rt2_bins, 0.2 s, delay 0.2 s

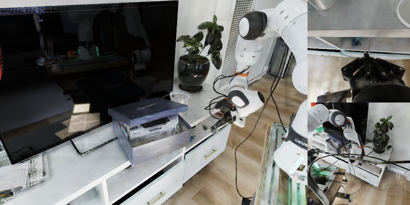R 350 -373 -72, 58 -3 -81, -24 -96 -14, 5. Camera 179 699 707, 42 -75 -52, -86 -51 3

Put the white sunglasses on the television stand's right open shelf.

0 129 127 126 127 127 126 255
